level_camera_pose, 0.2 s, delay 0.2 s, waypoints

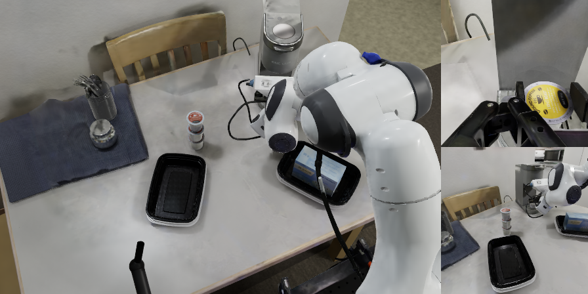R 173 1070 951, 5 40 91, 100 1 -6, 49. Camera 1159, 0 83 56, 100 0 0
R543768488505540591600501494049

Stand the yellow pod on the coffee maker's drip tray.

R543767488505541591600500495009
